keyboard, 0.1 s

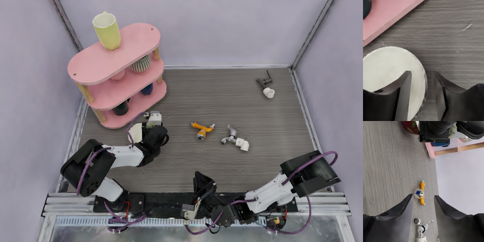R 36 857 263, -70 17 69, 11 -94 34, 32. L -157 929 507, -15 44 88, 98 15 9, 31. Camera 991, -2 86 52, 100 2 0

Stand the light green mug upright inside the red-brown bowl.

L> r5 s3
